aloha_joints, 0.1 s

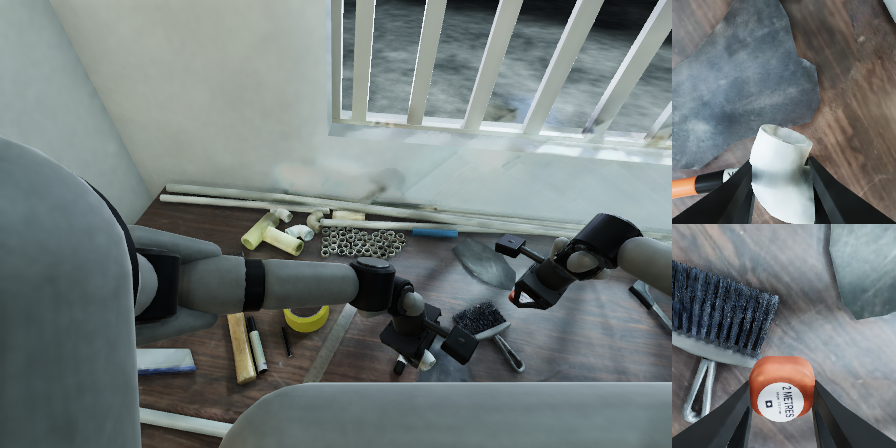R joints -9 65 -25 -112 17 58 -36, 435 -327 83, 12 12 -99, 67 -75 -1, 36. L joints -39 22 -82 -99 -20 26 -58, 317 -89 77, -23 -27 -94, -77 64 0, 32. Torso joints 680. Base. Camera 63 60 686, 70 0 -72, 0 -100 0
[-0.676, 0.384, -1.436, -1.724, -0.343, 0.447, -1.005, 0.36, -0.156, 1.126, -0.428, -1.949, 0.299, 1.006, -0.624, 0.40, 0.680, 0.000, 0.000, 0.000]

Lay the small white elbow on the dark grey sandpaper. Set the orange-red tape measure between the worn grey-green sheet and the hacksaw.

[-0.685, 0.333, -1.436, -1.663, -0.369, 0.361, -1.045, 0.00, -0.110, 1.194, -0.371, -1.942, 0.359, 0.957, -0.614, 0.00, 0.680, 0.000, 0.000, 0.000]
